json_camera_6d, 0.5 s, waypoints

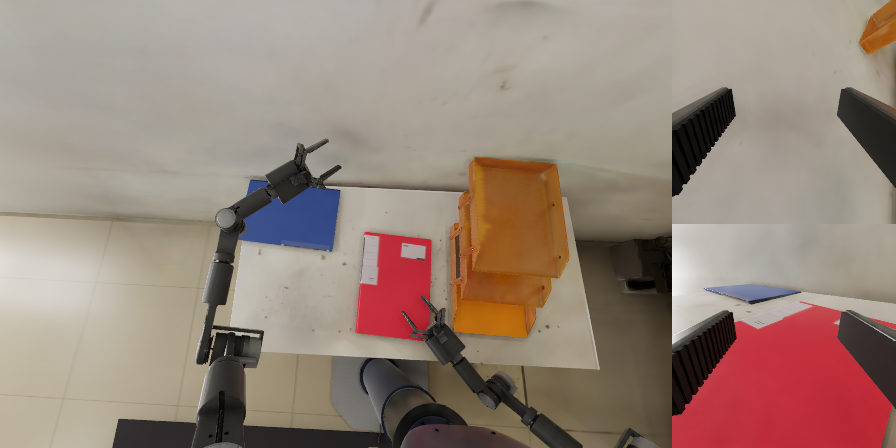R 245 257 1020, -59 -75 30, 81 -56 18, 74. L -6 -193 869, 83 -54 15, 42 77 47, 74. Camera 1119, 0 -29 -96
{"right": {"position": [0.245, 0.257, 1.020], "rotation": [-0.039, -0.351, -0.936, 0.806, -0.564, 0.178], "gripper": 0.074}, "left": {"position": [-0.006, -0.193, 0.869], "rotation": [0.371, 0.329, -0.869, 0.422, 0.774, 0.473], "gripper": 0.074}}

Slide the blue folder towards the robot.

{"right": {"position": [0.245, 0.257, 1.020], "rotation": [-0.038, -0.351, -0.936, 0.808, -0.562, 0.178], "gripper": 0.075}, "left": {"position": [-0.096, -0.148, 1.058], "rotation": [0.214, -0.287, -0.934, 0.841, 0.541, 0.027], "gripper": 0.075}}
